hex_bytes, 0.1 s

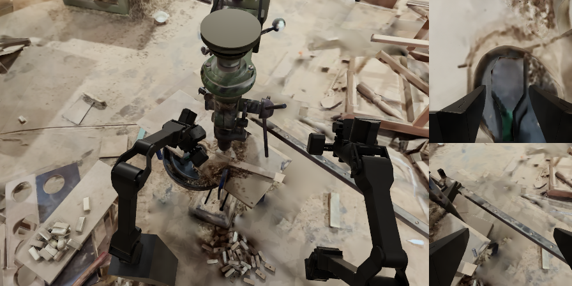R 376 704 430, 6 67 74, 100 0 -8, 86. L -72 968 534, 27 94 21, 59 0 -80, 45. Camera 979, 1 86 51, 100 -1 0

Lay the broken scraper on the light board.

8008008008008008000007F47FF8148008008007A3
